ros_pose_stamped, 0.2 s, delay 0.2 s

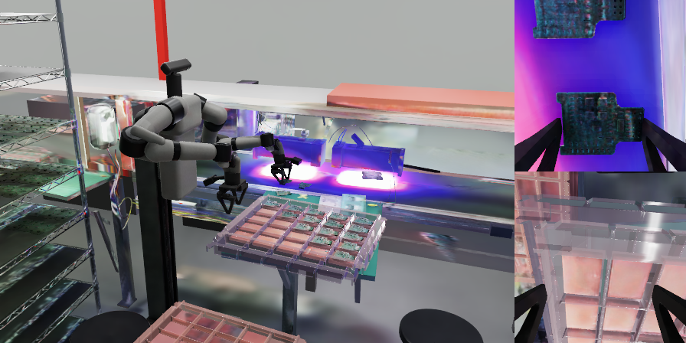R 307 -186 140, 2 -3 -100, 1 100 -3, 89. L 313 446 14, 25 -4 -97, -15 -99 0, 66. Camera 909 -1596 833, -32 88 -34, 94 34 0
right_pose: {position: {x: 0.3074, y: -0.1860, z: 0.1401}, orientation: {x: 0.005, y: 1.000, z: -0.013, w: 0.012}}
right_gripper: {position: 0.0890}
left_pose: {position: {x: 0.3128, y: 0.4457, z: 0.0140}, orientation: {x: 0.989, y: -0.076, z: 0.126, w: 0.010}}
left_gripper: {position: 0.0662}

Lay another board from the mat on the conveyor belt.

left_pose: {position: {x: 0.3157, y: 0.4475, z: 0.0067}, orientation: {x: 0.988, y: -0.079, z: 0.129, w: 0.014}}
left_gripper: {position: 0.0551}
